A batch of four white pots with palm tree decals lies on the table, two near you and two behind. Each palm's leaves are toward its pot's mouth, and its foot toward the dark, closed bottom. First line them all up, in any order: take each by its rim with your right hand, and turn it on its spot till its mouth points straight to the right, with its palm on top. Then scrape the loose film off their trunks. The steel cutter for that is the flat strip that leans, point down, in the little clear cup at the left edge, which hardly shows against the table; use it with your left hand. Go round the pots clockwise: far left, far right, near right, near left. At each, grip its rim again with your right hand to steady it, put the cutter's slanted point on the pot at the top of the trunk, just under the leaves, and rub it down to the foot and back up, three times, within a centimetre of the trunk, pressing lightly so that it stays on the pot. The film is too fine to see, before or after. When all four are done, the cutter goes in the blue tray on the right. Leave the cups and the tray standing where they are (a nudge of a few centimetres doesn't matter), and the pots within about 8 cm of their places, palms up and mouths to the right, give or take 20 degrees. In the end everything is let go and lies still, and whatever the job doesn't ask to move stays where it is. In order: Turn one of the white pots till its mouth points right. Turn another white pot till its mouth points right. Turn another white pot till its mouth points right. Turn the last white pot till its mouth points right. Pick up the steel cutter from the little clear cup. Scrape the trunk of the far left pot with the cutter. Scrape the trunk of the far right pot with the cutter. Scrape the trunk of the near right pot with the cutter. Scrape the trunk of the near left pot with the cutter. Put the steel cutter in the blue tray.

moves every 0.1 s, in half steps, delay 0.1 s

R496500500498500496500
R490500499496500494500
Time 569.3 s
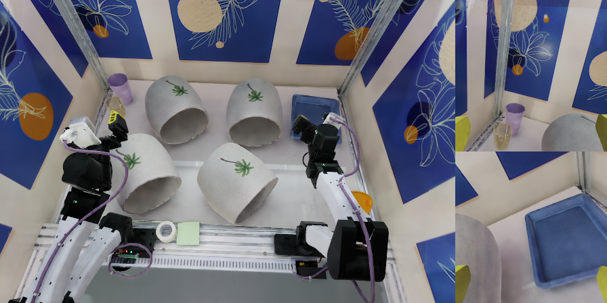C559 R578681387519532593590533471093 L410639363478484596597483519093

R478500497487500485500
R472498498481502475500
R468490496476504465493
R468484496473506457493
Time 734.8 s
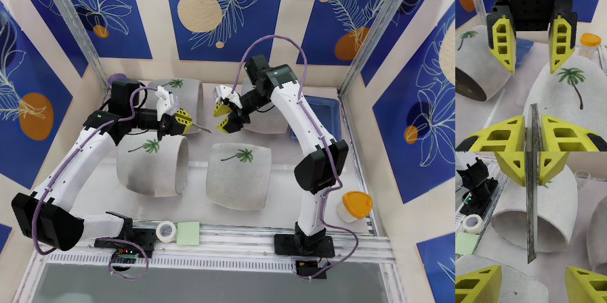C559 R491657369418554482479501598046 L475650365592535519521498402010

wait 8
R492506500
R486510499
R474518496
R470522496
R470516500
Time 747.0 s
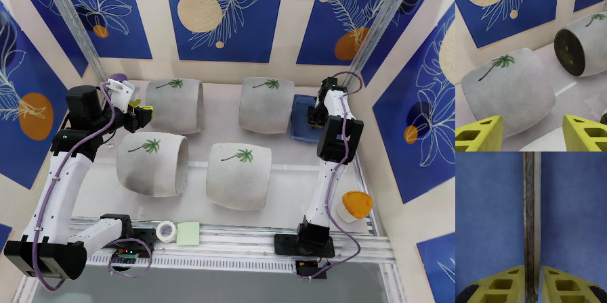C559 R596727419504598519597500476010 L440647380550539577583504444043

R498496498
R498494500
R498494500
R498496500
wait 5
R498504500
R498508500
R498510500
R498516500
R498522498
R498526496
R498530498
R500532502
R500530504
R500534502
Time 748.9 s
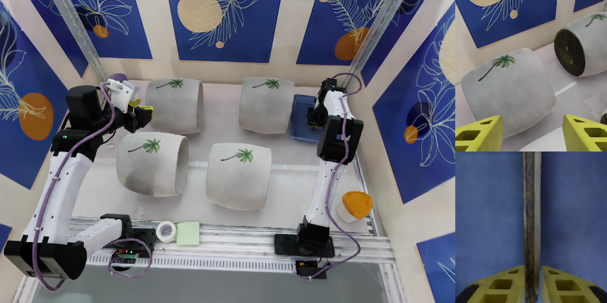C559 R596729418504598519597500476010 L440647380550539577583504444043

R500538502
R500536502
R500538504
R500540504
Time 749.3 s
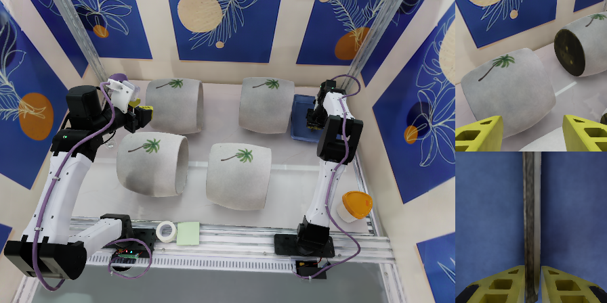C559 R596731418504598519597500476010 L440647380550539577583504444043

R500540502
R500544502
R498550500
R498548500
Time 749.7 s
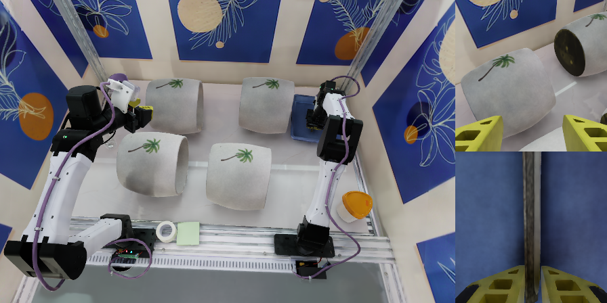C559 R596732419505598520597500476010 L440647380550539577583504444043

R498552498
R500556498
R498556498
R498558496
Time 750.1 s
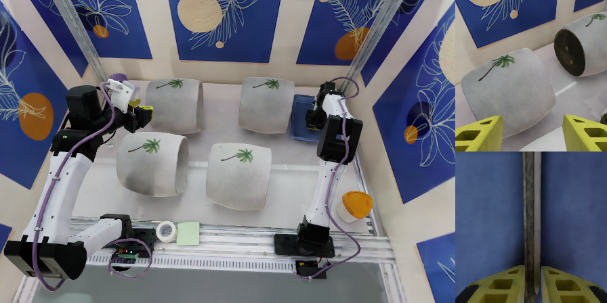C559 R596733419505598521597500476010 L440647380550539577583504444043

R498562496
R500500500500500500491
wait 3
R500498504
R500494502
R500494502502500500536
R500496502500500500536
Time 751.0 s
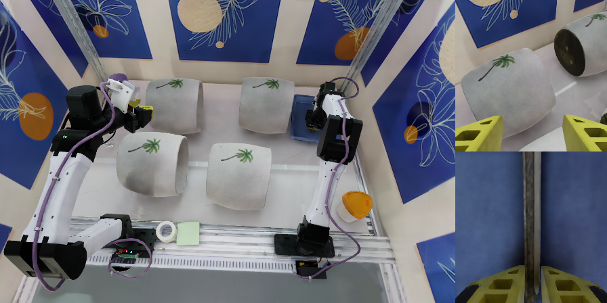C559 R596733419505598521597500476019 L440647380550539577583504444043

R500496502500500500526
R500496502
hold
hold
